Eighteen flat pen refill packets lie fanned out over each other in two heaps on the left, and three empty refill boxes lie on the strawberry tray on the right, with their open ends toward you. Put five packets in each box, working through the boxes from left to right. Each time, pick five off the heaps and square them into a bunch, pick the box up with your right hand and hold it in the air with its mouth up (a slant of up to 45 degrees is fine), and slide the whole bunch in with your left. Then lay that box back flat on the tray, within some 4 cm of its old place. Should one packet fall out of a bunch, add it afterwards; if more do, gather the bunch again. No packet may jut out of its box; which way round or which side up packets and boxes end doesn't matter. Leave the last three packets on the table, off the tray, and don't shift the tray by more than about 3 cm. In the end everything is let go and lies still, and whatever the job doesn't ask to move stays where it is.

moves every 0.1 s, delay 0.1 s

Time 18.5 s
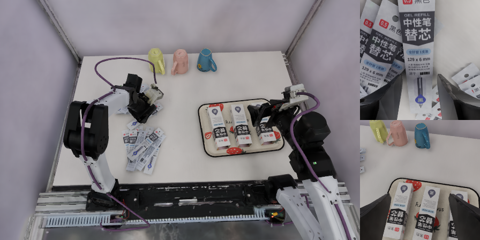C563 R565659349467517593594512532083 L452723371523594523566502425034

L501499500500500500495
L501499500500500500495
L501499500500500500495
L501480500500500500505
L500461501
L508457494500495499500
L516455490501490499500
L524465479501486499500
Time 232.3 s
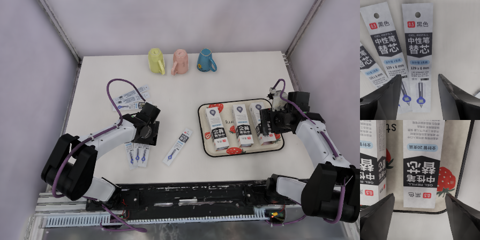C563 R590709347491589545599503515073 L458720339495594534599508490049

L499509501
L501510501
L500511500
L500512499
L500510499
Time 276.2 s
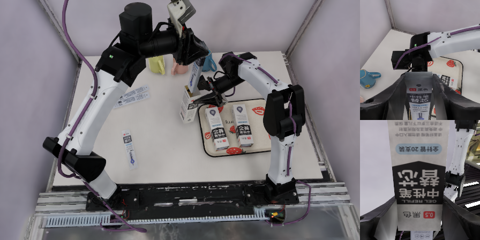C563 R508671363413535466535497406054 L513609366592511538538497408034

R500500500501500500490 L501497500
L502505503
L502507503
R501500500500500500504 L502507503
L502507503
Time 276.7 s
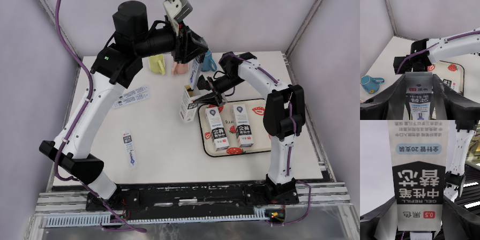C563 R507671363413535466535498406054 L513606365592509538538499407034

R501500500500500500490 L502507504
L501506504
L501506503
R500500500500500499504 L500503502
hold
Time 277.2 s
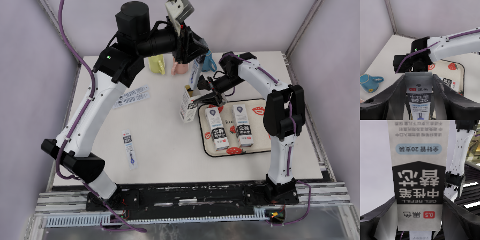C563 R507671363413535466535498406054 L513608367592510538538498408034

R501500500500500499490 L499498500
L499499499
hold
R500500500500500500504
hold
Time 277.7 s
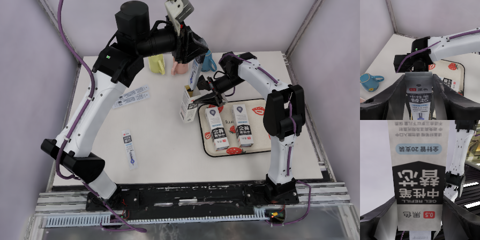C563 R508672363413536466535497406054 L513608367592510538539498408034

R500499500501500500490
L502501501
L505501503
R500499500500500500504 L504505503
L503508503
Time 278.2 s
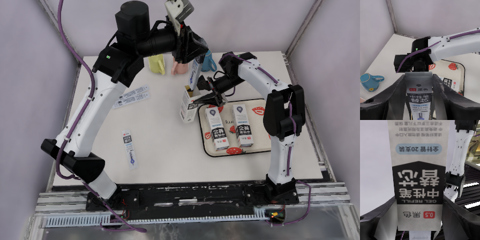C563 R508672363413536466535497406054 L513608367592510538539498408034

R500499500500500500490 L501510501
L501512500
L499508499
R500499500500500500504 L498501497504501497490
L496495495505501496490
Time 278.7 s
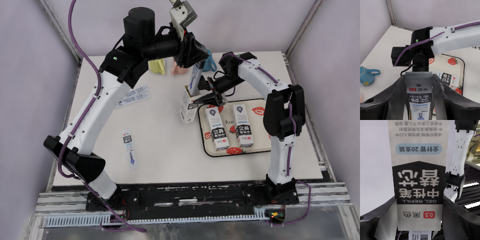C563 R508672363413536466535497406054 L514617369591516538539494408034

R500499500500500500490 L496493494506501496490
L497494493506501496490
L498496494505501496490
R500500500501500500504 L498498495505501496490
L498499496505501496490
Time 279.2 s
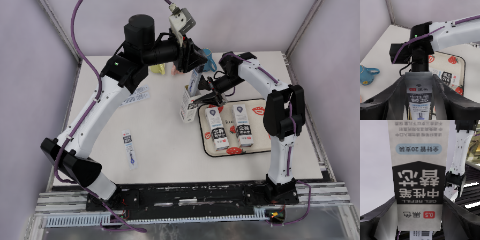C563 R508671363413536466535497406054 L514620368591514538539495408034

R500500500500500500490 L497501495504501497490
L497502495504501497490
L496506495505501496490
R500500500500500500504 L495510495505501496490
L494518495505501496490
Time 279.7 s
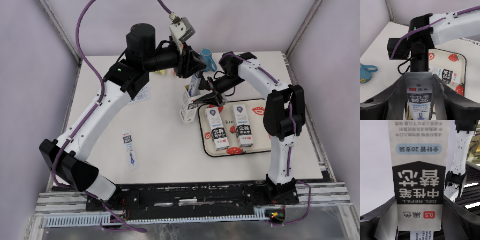C563 R508672363413536466535497406054 L513627367591515538539494408034

R500500500500500500490 L493521496505501496490
L493525496505501496490
L494525495506502496490
R500499500500500501504 L496511496506502495490
L497508496506502495490
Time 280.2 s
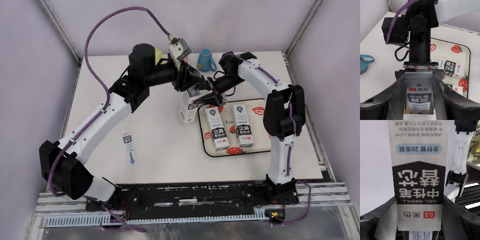C563 R508672363413536466535497406054 L511643366591517539540494409034

R500499500500500501490 L497504496507502495490
L496507495506502495490
L496503495505502496490
R500499500500500501504 L497500496505502496490
L497497496505502495490
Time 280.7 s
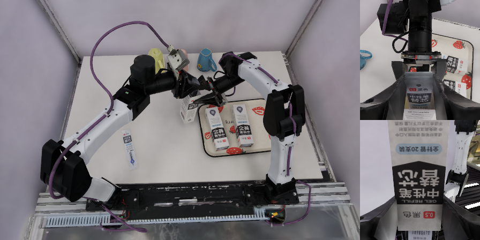C563 R508672363413536466535497406054 L510649366591515539540495408034

R500499500500500501490 L497499495505502496490
L497500495504502496490
L497498496504502496490
R500499500500500501504 L497498496504502496490
L497498496504502497490
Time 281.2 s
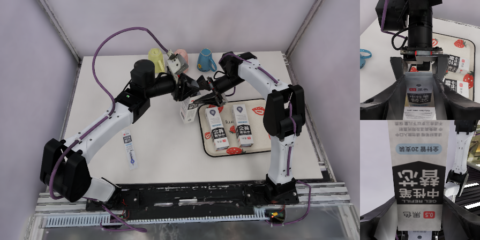C563 R508672363413536466535497406054 L510653366591514539540495408034

R500499500500500501490 L497498495504502497490
L498495495504502497490
L498494495504502497490
R500500500500500500504 L498491496504502497490
L498491496504502497490
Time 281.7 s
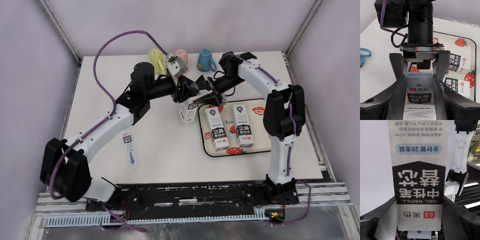C563 R508671363413536466535497406054 L510655366591513539540496408034

R500501500500500500490 L498492496503502497490
L498492496503502497490
L498493496503502498490
R500501500500500500504 L499494497
L500497498
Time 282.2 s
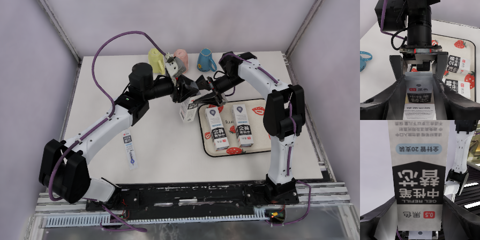C563 R508671363413536466535498406054 L509653365592510538538498408034

R500501500500500500490
L500503500
L500503501
L500503501
L500502501
L500502501
L500502501
L500502501
L500502501
L500502501
L500502501
L500502501
L500502501
L500502501
L500502501
hold
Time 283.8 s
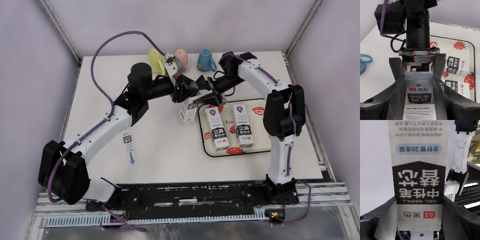C563 R508672363413536466535498406054 L509652364592510537537498407034

hold
hold
hold
L500500501499500500517
L500500501500500500517
L500500501500500500514
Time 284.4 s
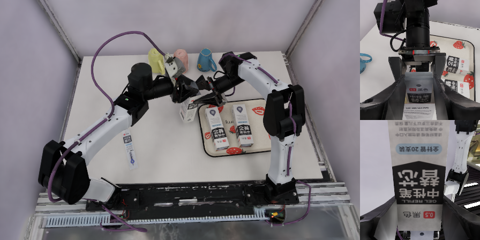C563 R508672363413536466535498406054 L509653364592510537538498407049

hold
hold
hold
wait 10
R505498493505497496490 L500484500
R511496486510494492490 L500469499
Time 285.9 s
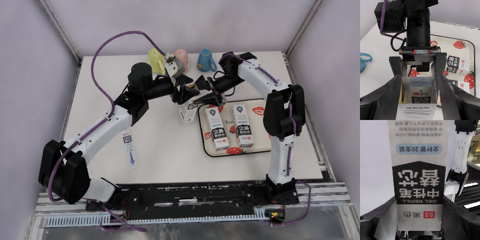C563 R508672363413536466536499407054 L509652365592510537538498407050

R512496484511493491490 L500466499
R517494479516491488490 L492473495
R521489476521489486504 L484486491497500501500
R526487473525487484500 L472492486496500502500
R530487472527486482490 L463486481
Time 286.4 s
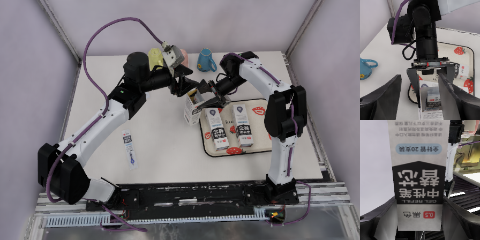C563 R512672356420548463545507411054 L506643366592510539539498408050

R534492474526485481490 L459483476
R538498477526486480490 L459488473
R543504480525486480504 L464498474498504501500
R547507483525486480500 L469508476496504502500
R552511484524486479490 L482514482495504502500
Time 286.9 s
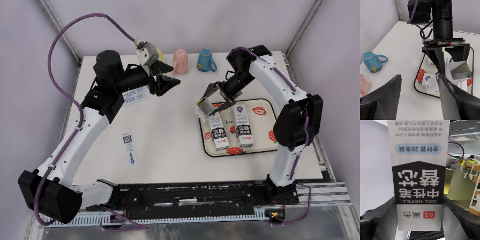C563 R522669349434569470561525425054 L490633360591507541541501409050

R555516485523486479490 L492515485495504502500
R557519488522486478490 L499515488495504501500
R559520491522486479490 L500514490496503501500
R547516496518488482490 L500513492496503501500
R547516499518489483490 L500511493496502501500
